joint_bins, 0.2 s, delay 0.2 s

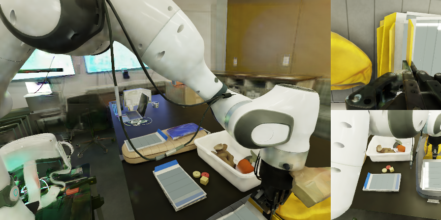R joints -21 50 1 -85 1 134 -110, 661 -236 129, -2 2 -100, -100 2 2, 4. Camera 299 -452 546, 34 89 -29, 92 -38 -7

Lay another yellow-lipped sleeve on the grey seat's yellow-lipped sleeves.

128 127 128 127 128 129 128 0
